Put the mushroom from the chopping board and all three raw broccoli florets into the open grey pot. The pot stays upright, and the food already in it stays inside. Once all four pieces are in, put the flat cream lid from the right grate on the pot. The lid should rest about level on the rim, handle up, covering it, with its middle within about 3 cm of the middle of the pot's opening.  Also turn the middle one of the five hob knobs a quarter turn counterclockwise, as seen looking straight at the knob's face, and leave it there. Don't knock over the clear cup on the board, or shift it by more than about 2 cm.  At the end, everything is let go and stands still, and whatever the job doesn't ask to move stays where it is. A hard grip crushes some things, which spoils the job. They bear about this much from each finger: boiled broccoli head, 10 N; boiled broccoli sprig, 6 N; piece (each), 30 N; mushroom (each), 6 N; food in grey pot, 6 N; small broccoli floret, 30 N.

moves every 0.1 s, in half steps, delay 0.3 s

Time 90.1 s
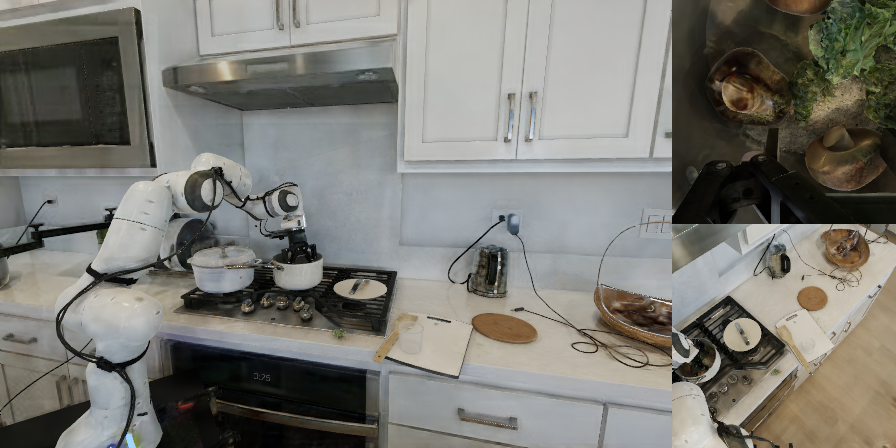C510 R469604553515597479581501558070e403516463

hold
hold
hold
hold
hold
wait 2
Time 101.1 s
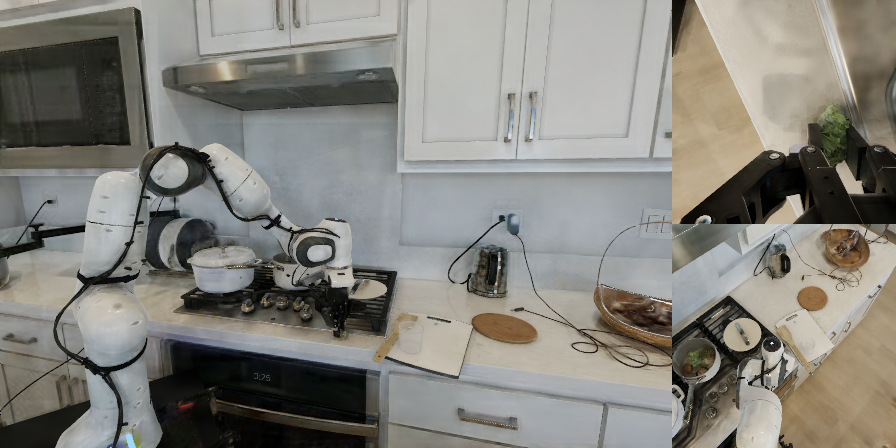C510 R503627479501600500558500581017e408503433

R502500499
R502500499
R502480499
R502458499
R501414502
R499376504
R490350523
R478342541501498502490
R462358572501494502490
R451380596500492500490
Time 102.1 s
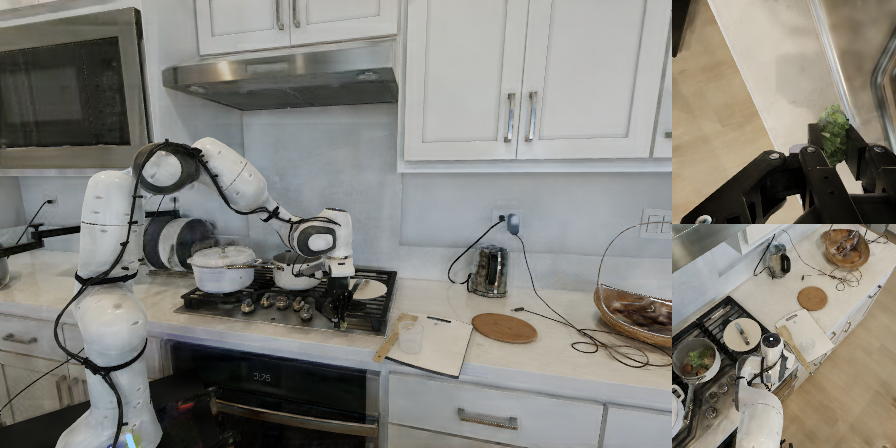C510 R503617479500600499558500581017e405501430

R452414600498492501490
R457440594496492501490
R465456586496494501490
R479470562
R482470563496496501490
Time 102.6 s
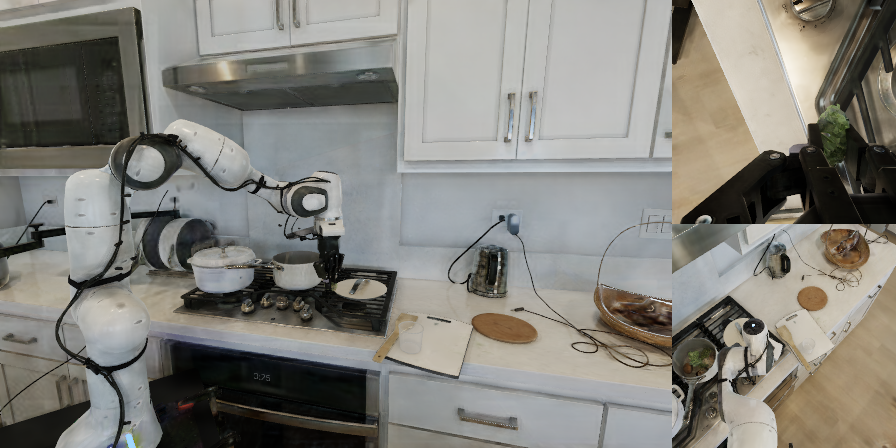C510 R495593493501600501555499583017e398498426

R479470568496494501490
R476466579496494501490
R481472569496494501490
R480474572
R479474576496496501490
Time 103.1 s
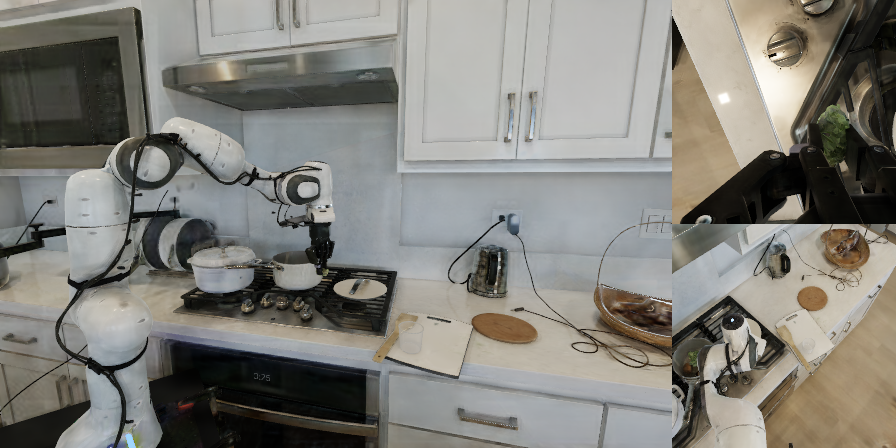C510 R488586506501600501553499585017e397498428

R473472584496494501490
R478476572498494501490
R477478577498494501490
R476480579497494503490
R470478587497494503490
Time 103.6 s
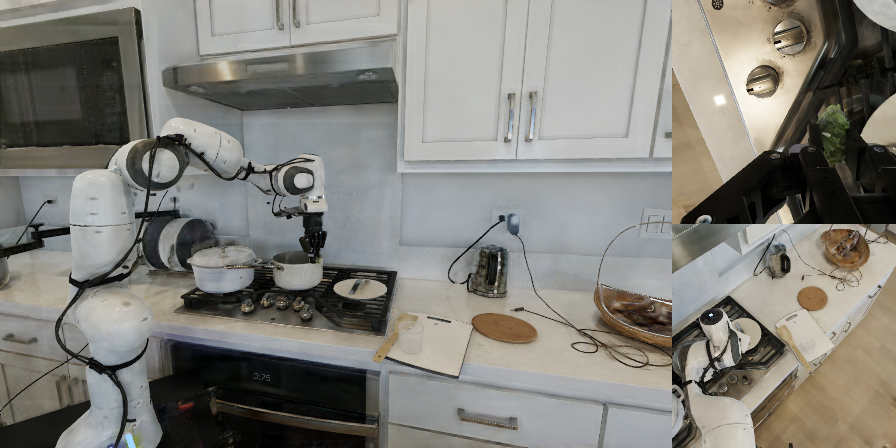C510 R482580518501600501550499587017e397499432

R477484575
R474488580
R470492583499496502490
R464494590499494502490
R469496579499494502490
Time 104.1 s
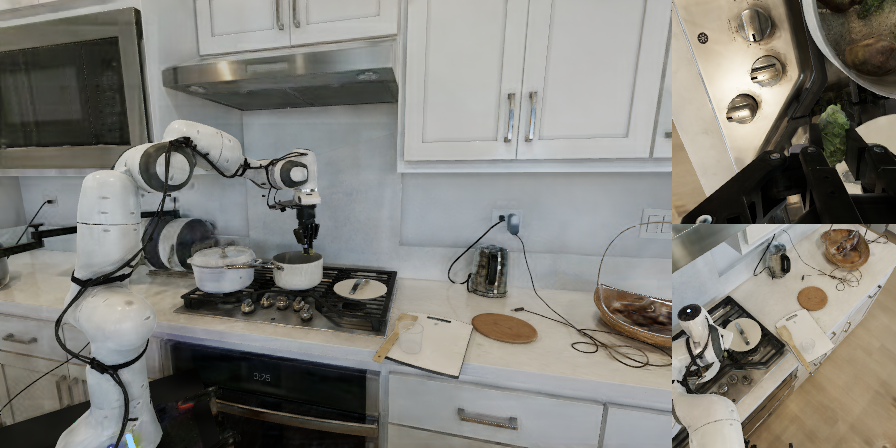C510 R475576532501600501547499588016e398501438

R468506581499494502490
R466516582499494502490
R462522589497494503490
R467546577
R476568564
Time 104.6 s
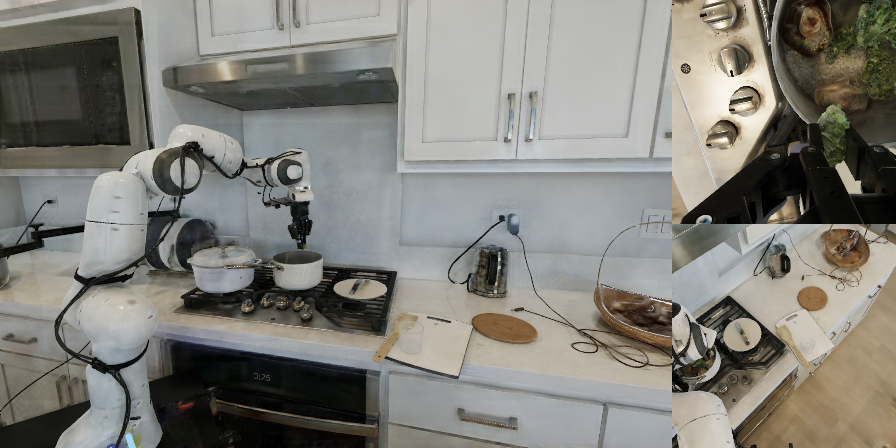C510 R468575545501600501544499590016e399504444

R490566546
R501576533
R507574525
R505568517
R501564512
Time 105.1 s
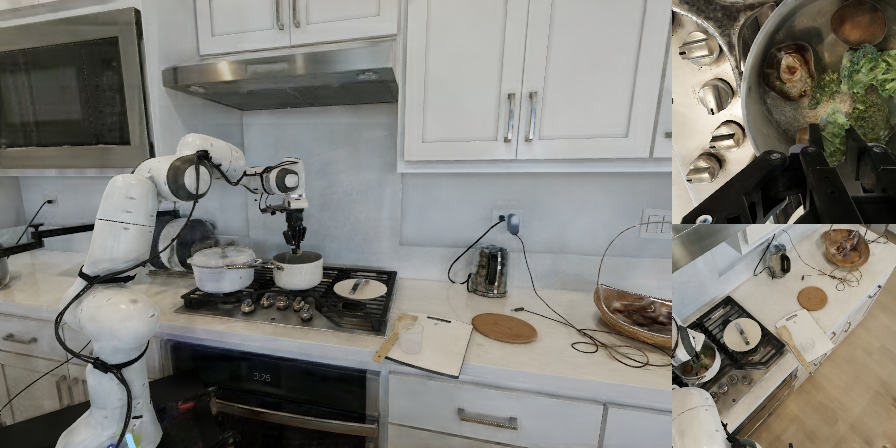C510 R462584553499600499543502590016e401507451

R501556510
R500548508
R500538508
R500532508
R501530510
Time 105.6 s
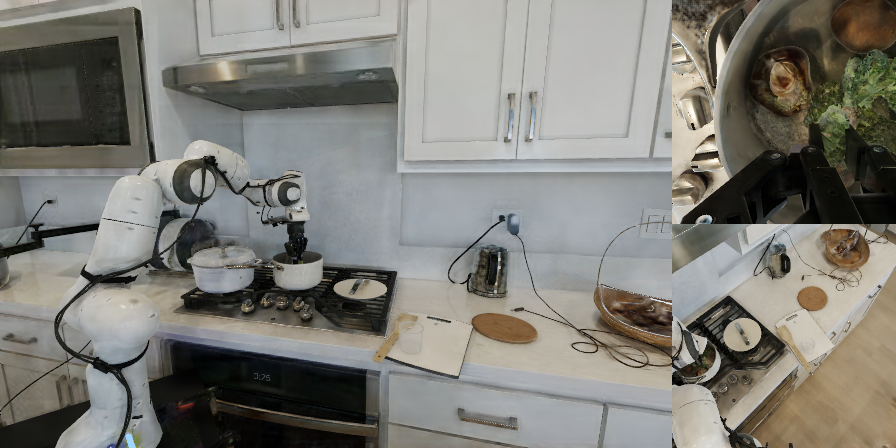C510 R463596555499600498543502590016e402509453

R501528510
R501530510
R501530510
R501528510
R501522510503500497520
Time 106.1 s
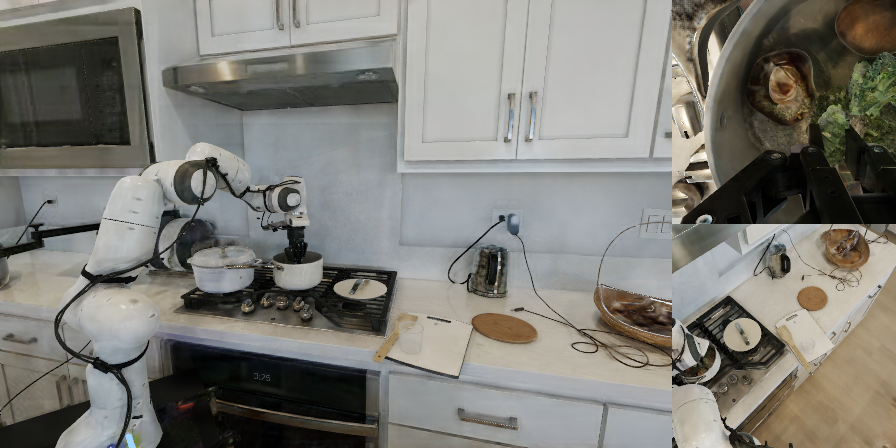C510 R463600555499600498542502591016e402510454

R501516510503500497520
R500512508503500497520
R500508508501498498511
R500508508
R500506506
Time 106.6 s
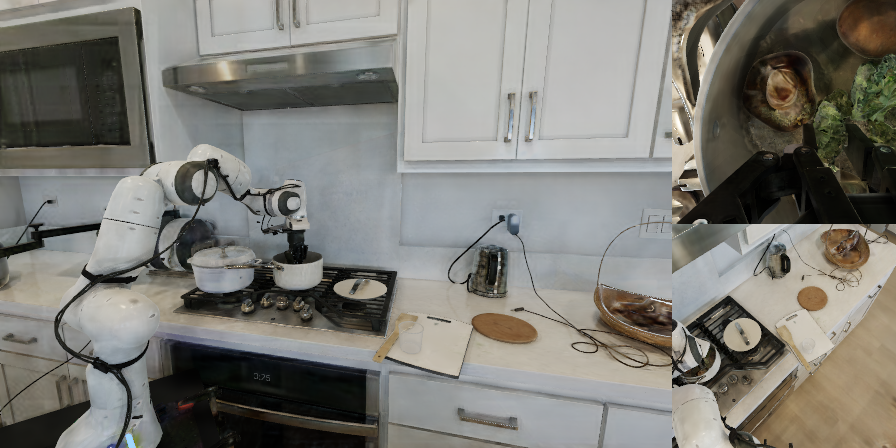C510 R463603555499600499543501590033e403510454

R500506506
R501504504
hold
hold
hold
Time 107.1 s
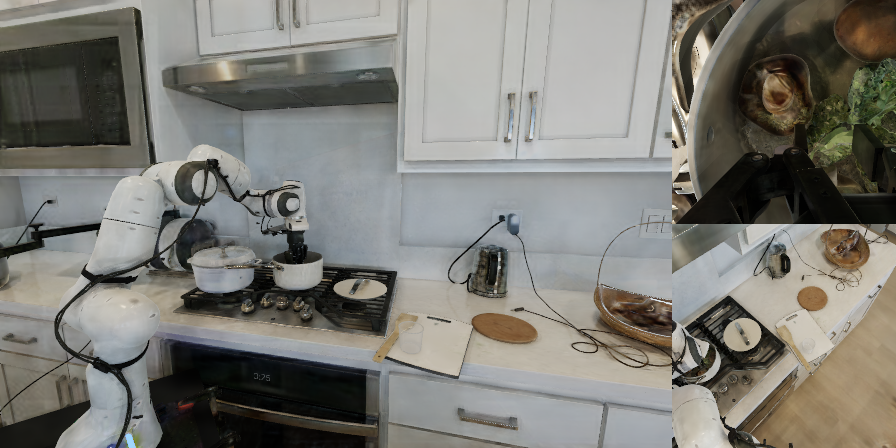C510 R463603556500600499542500591035e402510454

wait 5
R502478499
R502458499
R502416499
R500382494
R518370489499494502514
R535372484499488502514
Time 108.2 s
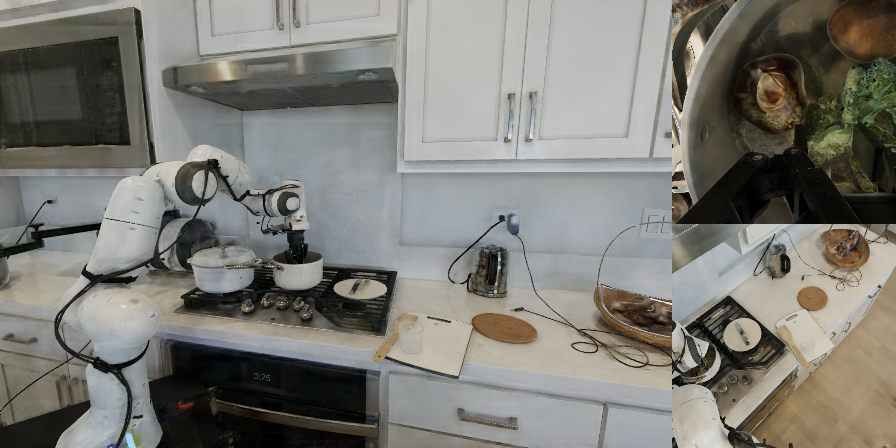C510 R463602557501600500542499591035e403510454

R555408483498472501512
R566444482496458501500
R572476485496448501500
R576496490496444501500
R577508492496442501500
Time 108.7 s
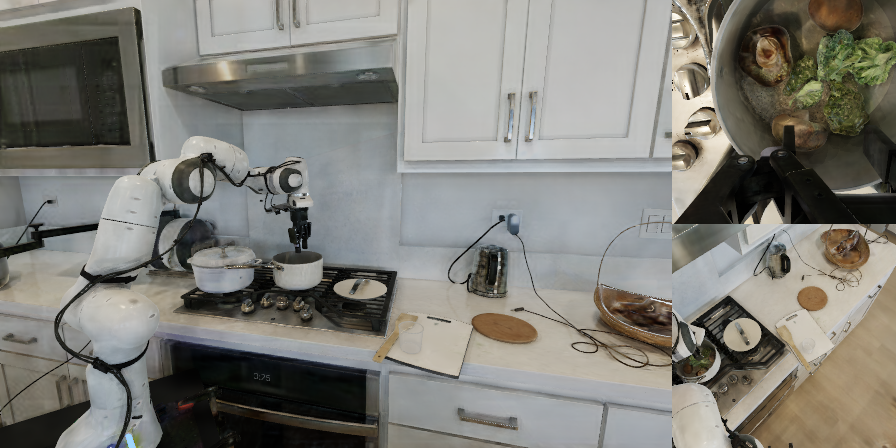C510 R470580556503600502534497594049e403509453

R575510492496440501500
R572510491496440501500
R570508491498440501500
R570508490498440501500
R570508490498440501500
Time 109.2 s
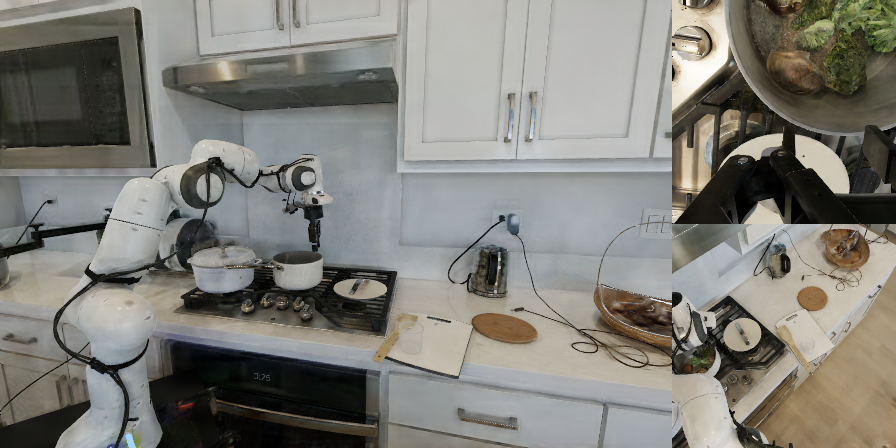C510 R483580553504600502505498600049e408512454

R572508489500440500500
R572510489500440500500
R571512487500440500500
R572512489500440500500
R572514489502440499500
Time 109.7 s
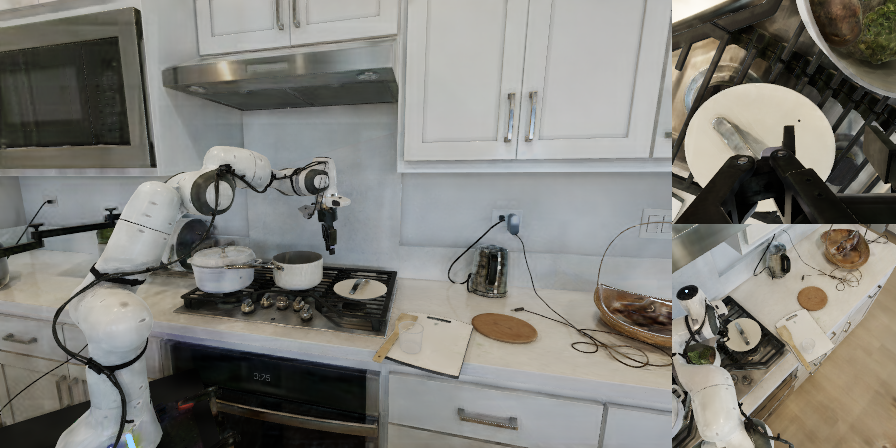C510 R497582550505600502471499596049e415517456

R572514489502440499500
R569514488502442499500
R564512491502446499500
R552510494502456499500
R543508497502462501500
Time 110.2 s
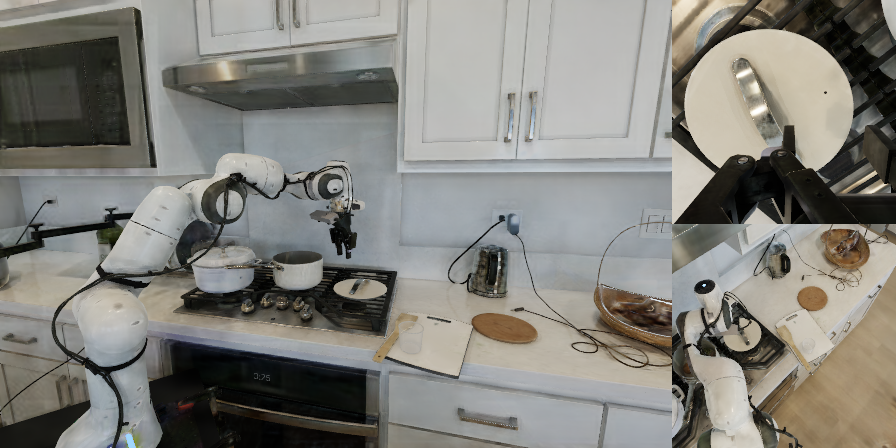C510 R510586546506600504440500580049e422522456

R535504499502466501500
R529502499502470501500
R524500496501474502500
R519500495501476502500
R517500495501478502500
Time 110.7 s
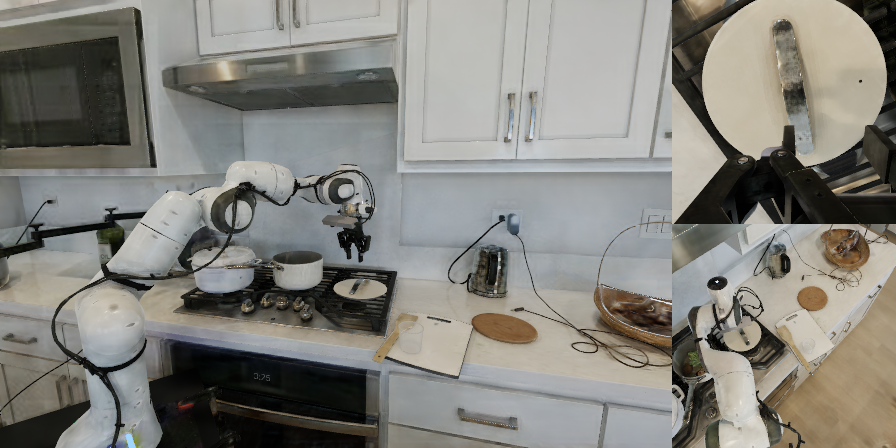C510 R519588544506600506424501564049e427527457

R515500496501478504500
R515500496501480504500
R512500497501484504500
R508498498501488504500
R501496498499490504500
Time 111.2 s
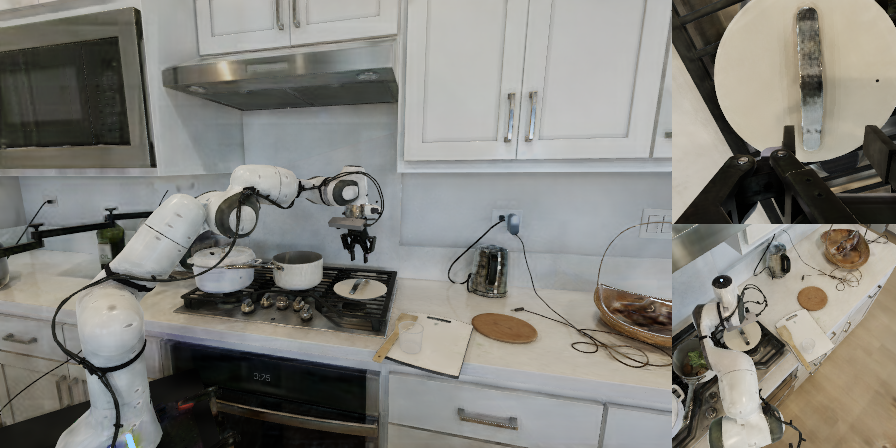C510 R523589543506600507417502556049e430530457

R499494498499492504500
R498494499501492504500
R498496499501492504500
R499496498501494502500
hold
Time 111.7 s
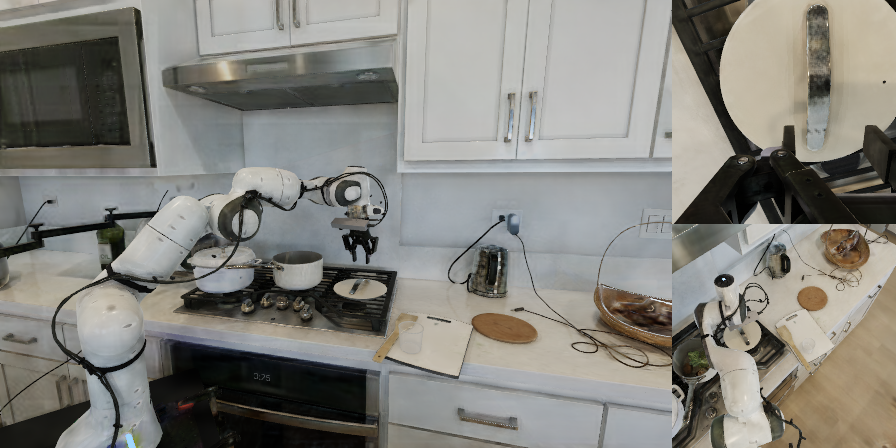C510 R524589543506600507415501553049e431532457

hold
hold
hold
hold
hold
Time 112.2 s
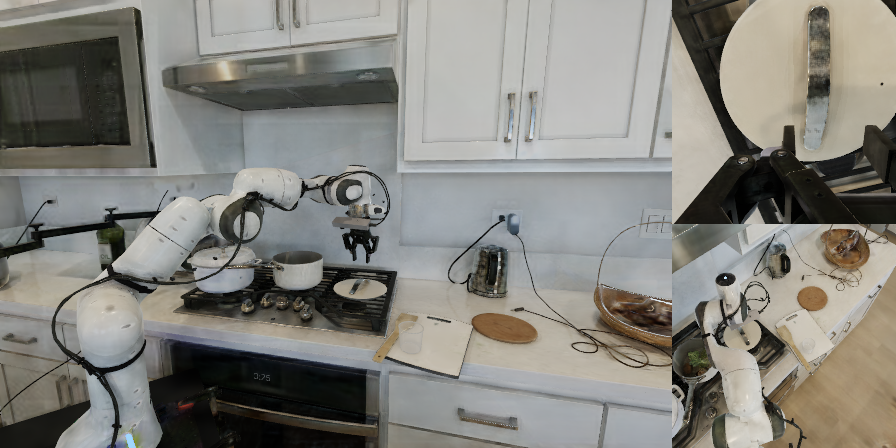C510 R524589543505600507414500550049e432532457

hold
R500518500
R498538501
R498564501
R498580501
R499572498
R499564496
R498552494
R498542494
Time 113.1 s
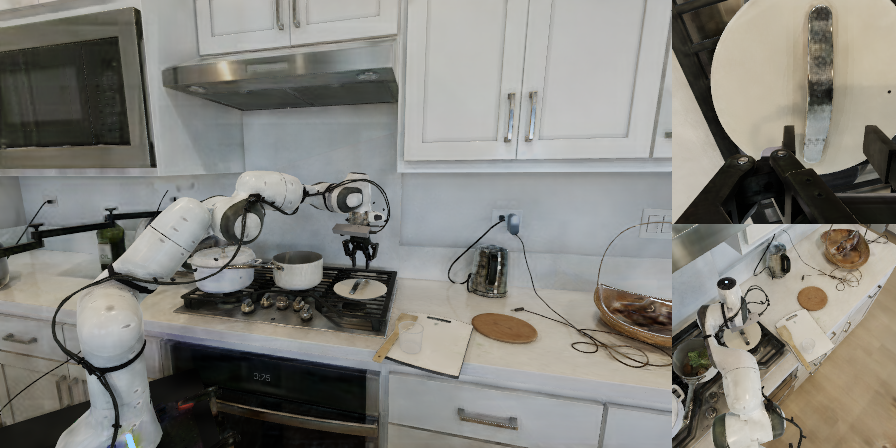C510 R524599543504600507413500550049e432533457

R498536494
R498526494
R500522494
R500520494
R501522496
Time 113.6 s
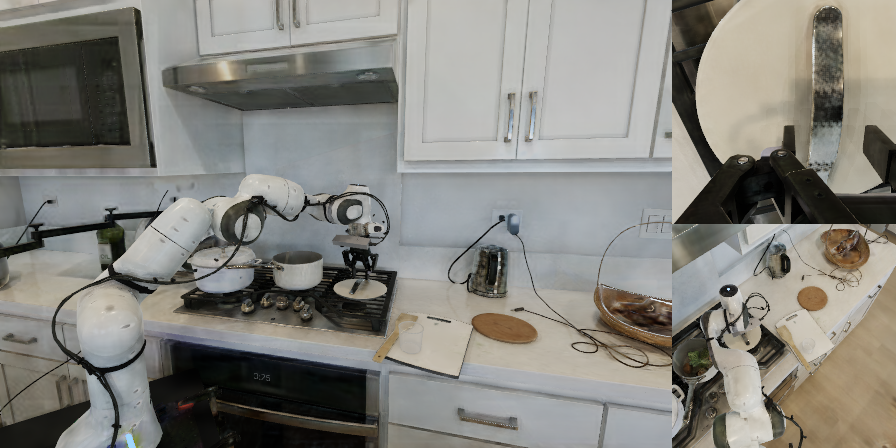C510 R524606543503600507413500550049e432533457

R501522496
R501524496
R501522496
R503516495
R503510495
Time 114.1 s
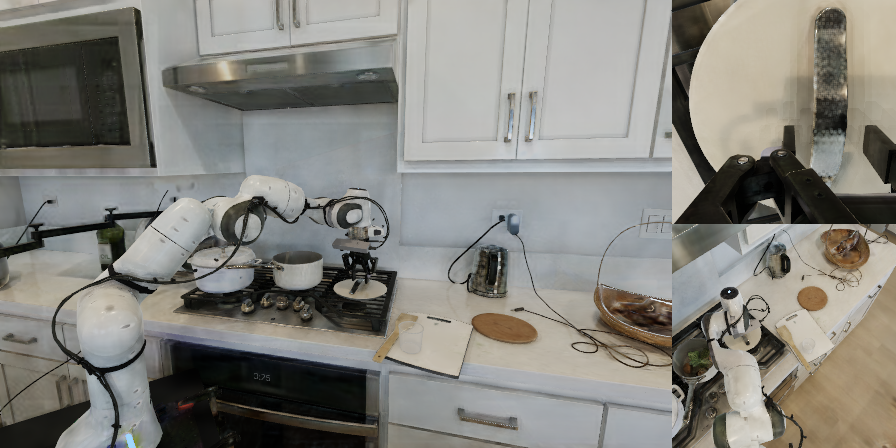C510 R523610543503600507413500550049e433533457

R503506495
R503504495
R503504495
R500504494
R498500492
